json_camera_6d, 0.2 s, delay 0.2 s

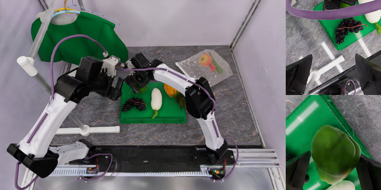R -19 -51 1008, -36 17 92, 63 -68 37, 83. L -134 -27 781, 39 -13 91, 85 43 -30, 84. Camera 942, -3 -50 -87
{"right": {"position": [-0.019, -0.051, 1.008], "rotation": [-0.690, -0.710, -0.142, 0.628, -0.684, 0.372], "gripper": 0.083}, "left": {"position": [-0.134, -0.027, 0.781], "rotation": [0.355, -0.891, -0.282, 0.851, 0.433, -0.298], "gripper": 0.084}}

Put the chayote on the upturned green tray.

{"right": {"position": [-0.009, -0.071, 0.953], "rotation": [-0.693, -0.708, -0.136, 0.626, -0.685, 0.374], "gripper": 0.084}, "left": {"position": [-0.135, -0.027, 0.781], "rotation": [0.355, -0.891, -0.282, 0.851, 0.433, -0.298], "gripper": 0.084}}
